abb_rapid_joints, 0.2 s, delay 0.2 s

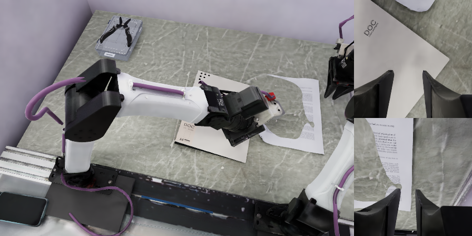R joints -14 136 125 -77 -1 -14, 426 -417 78, 5 1 -100, 0 -100 -1, 23. L joints -65 114 83 -22 -5 -4, 215 -128 78, 33 -51 -80, -85 -52 -2, 42. Camera -107 -7 717, 46 10 -88, 21 -98 0
T_ROB_R: MoveAbsJ [-14.0,136.1,125.5,-76.8,-0.9,-13.8], vmax, fine, tool0;
T_ROB_R: g_MoveTo 23.4;
T_ROB_L: MoveAbsJ [-65.0,113.6,82.8,-22.3,-4.9,-4.3], vmax, fine, tool0;
T_ROB_L: g_MoveTo 42.0;

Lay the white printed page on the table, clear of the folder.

T_ROB_R: g_MoveTo 23.6;
T_ROB_L: MoveAbsJ [-62.8,129.1,107.8,-35.4,11.3,17.1], vmax, fine, tool0;
T_ROB_L: g_MoveTo 19.4;
